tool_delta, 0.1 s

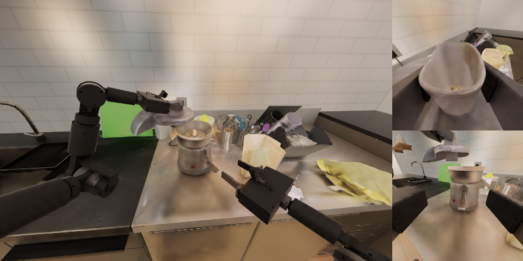R 137 344 335, -62 9 78, 78 0 63, 86. L -86 183 564, 78 33 54, 57 1 -82, 44. Base. Head 11 28. Camera 544, 0 48 88, 100 -1 0

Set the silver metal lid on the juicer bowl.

R500500500 L500500500500500500456 B509496490
